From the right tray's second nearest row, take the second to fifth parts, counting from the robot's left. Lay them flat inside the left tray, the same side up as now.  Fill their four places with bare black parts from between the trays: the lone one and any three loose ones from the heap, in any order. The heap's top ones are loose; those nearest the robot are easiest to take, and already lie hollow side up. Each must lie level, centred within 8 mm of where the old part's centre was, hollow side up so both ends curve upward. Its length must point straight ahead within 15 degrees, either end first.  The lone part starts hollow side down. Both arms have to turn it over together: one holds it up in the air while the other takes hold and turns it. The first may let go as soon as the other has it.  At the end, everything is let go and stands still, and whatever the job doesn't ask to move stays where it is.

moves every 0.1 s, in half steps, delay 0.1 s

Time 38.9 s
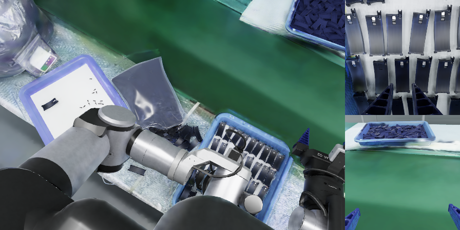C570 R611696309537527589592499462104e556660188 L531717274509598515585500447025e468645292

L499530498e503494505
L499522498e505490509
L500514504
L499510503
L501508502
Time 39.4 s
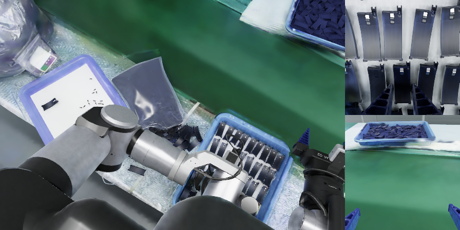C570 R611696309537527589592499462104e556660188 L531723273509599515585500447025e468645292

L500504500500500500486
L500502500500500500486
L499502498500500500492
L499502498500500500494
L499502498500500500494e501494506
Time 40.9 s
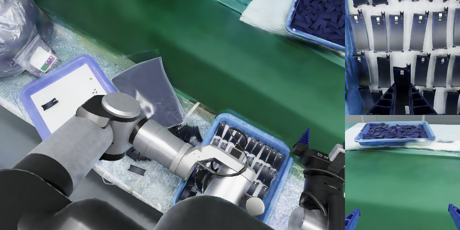C570 R611696309537527589592499462104e556660188 L531712273509599515585500448017e468639299

L484490509
L466482517
L430486534499504498500
L402494545499506498500e398472552
L383498553498508501500e381462550
L384498551498512501500
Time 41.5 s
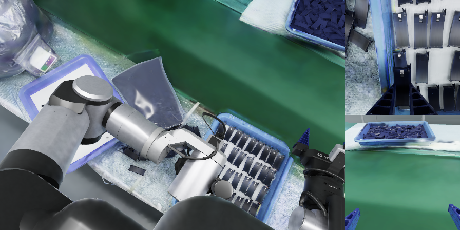C570 R611696309537527589592499462104e556660188 L512709284510598515583500444017e450633306

L380500551500512500500
L382500552500512500500
L380500553498512501500
L380500553498510501500e372426479
L380500555500508500500e382420469
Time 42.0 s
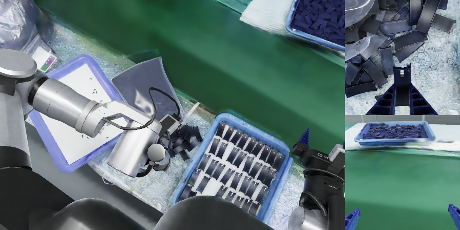C570 R611696309537527589592499462104e556660188 L481709299511598513576500435017e419616309

L380502555500508500500
L378500556500510500500
L377500559501510502500
L374502558499508503500
L376504557501508502500
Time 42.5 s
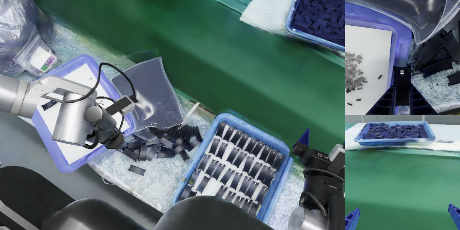C570 R611696309537527589592499462104e556660188 L452709313514598511568499427017e399594301

L372502562501508502500
L373502559499510503500
L377502563502508503500
L422502541
L430502534502502503500
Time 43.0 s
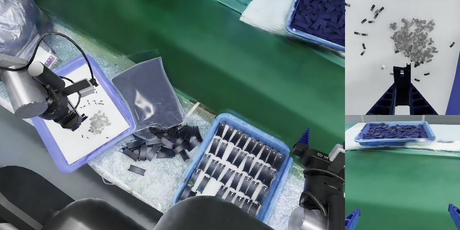C570 R611696309537527589592499462104e556660188 L424709326514599510562500422017e395582296

L448500526
L424506535501502502500
L447508527502504499500
L425510537504504503500
L446508526
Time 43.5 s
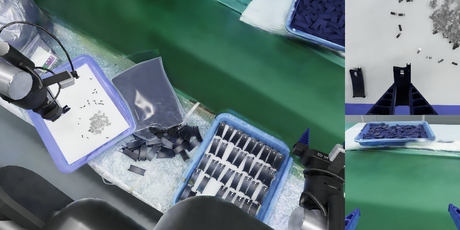C570 R611696309537527589592499462104e556660188 L411710333516598510557499418017e395584295

L451530523501500502500
L464554518
L467552511
L482538508e492546493
L495526503e492534490
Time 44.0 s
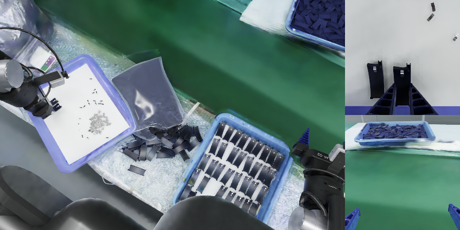C570 R611696309537527589592499462104e556660188 L403720337515598510557500418017e394593296

L496518500
L497510502
L497508499
L497504499500502500514
L497502499500502500508
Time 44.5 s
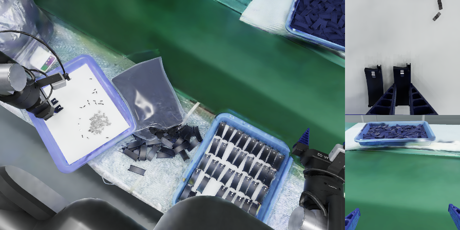C570 R611696309537527589592499462104e556660188 L402723337515598510557500418021e394597295

hold
hold
hold
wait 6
L503480498
L505460497
